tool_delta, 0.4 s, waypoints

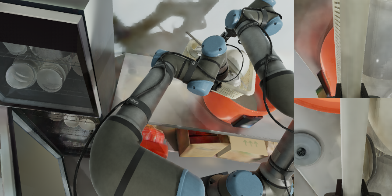R 448 589 790, -39 92 1, -41 -16 -90, 21. L 417 585 519, 52 83 23, 37 -45 81, 22. Camera 932, 9 82 57, 99 -11 0

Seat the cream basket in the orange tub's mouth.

R635431436508496520479 L419553562507490518478
